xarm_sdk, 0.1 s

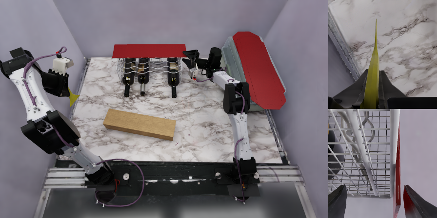R 646 -87 134, 26 96 -5, 2 4 100, 53. L 331 472 229, 46 -21 -87, -41 -91 0, 7. Camera -110 43 852, 49 -1 -87, -1 -100 0
right.set_servo_cartesian([646.3, -87.4, 134.3, 92.6, -0.5, 164.7])
right.set_gripper_position(518)
left.set_servo_cartesian([330.5, 472.4, 228.8, 179.8, -30.1, -23.8])
left.set_gripper_position(70)

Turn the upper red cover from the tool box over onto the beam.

right.set_servo_cartesian([613.6, -96.7, 156.5, 91.2, 3.1, 165.1])
right.set_gripper_position(524)
left.set_gripper_position(0)
